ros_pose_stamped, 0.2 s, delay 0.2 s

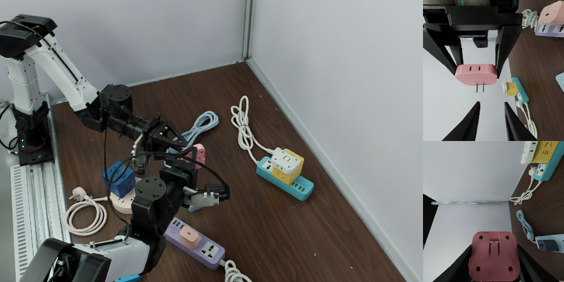R 356 -7 205, 70 72 -3, -2 -2 -100, 64. L 351 55 182, 67 -74 -7, -5 6 -100, 40. Camera 185 -572 896, 24 64 -73, 94 -35 0
right_pose: {position: {x: 0.3560, y: -0.0072, z: 0.2045}, orientation: {x: -0.663, y: 0.270, z: -0.262, w: 0.647}}
right_gripper: {position: 0.0645}
left_pose: {position: {x: 0.3513, y: 0.0553, z: 0.1823}, orientation: {x: -0.265, y: 0.683, z: -0.634, w: 0.247}}
left_gripper: {position: 0.0401}

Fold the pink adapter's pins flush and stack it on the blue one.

right_gripper: {position: 0.0234}
left_pose: {position: {x: 0.3543, y: 0.0493, z: 0.1993}, orientation: {x: -0.254, y: 0.670, z: -0.653, w: 0.246}}
left_gripper: {position: 0.0396}
